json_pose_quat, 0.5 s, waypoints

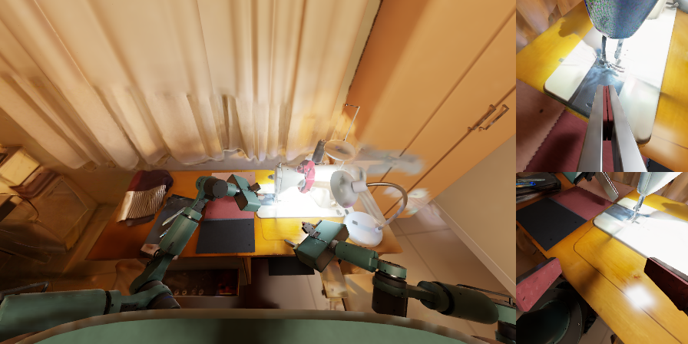R 424 -133 84, 56 53 -64, 68 -73 -1, 86. L 598 -10 54, 32 -64 -69, -89 -45 0, 0. Base. Camera 161 -2 670, 69 1 -73, 1 -100 0
{"right": {"position": [0.424, -0.133, 0.084], "rotation": [0.160, -0.844, -0.328, -0.392], "gripper": 0.086}, "left": {"position": [0.598, -0.010, 0.054], "rotation": [0.207, 0.784, -0.481, 0.333], "gripper": 0.000}, "base": [0.000, 0.000, 0.000]}

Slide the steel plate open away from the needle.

{"right": {"position": [0.424, -0.133, 0.083], "rotation": [0.160, -0.845, -0.328, -0.392]}, "left": {"position": [0.604, -0.035, 0.032], "rotation": [0.210, 0.781, -0.489, 0.328]}, "base": [0.000, 0.000, -0.001]}
